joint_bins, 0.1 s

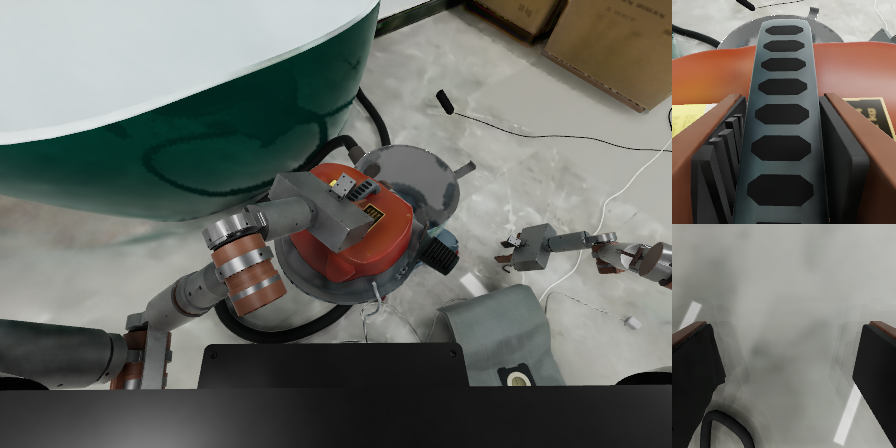R joints -70 59 129 -1 53 54 -132, 602 -563 32, 27 41 -87, 84 -54 0, 56. L joints -101 -109 160 -117 28 95 -29, 485 -35 505, 57 -52 -64, -67 -74 0, 25. Torso joints 64. Base. Camera 155 1 990, 50 -1 -86, -1 -100 1

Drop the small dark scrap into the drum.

115 133 120 94 135 140 149 199 127 127 128 127 128 131 128 0 129 128 128 128
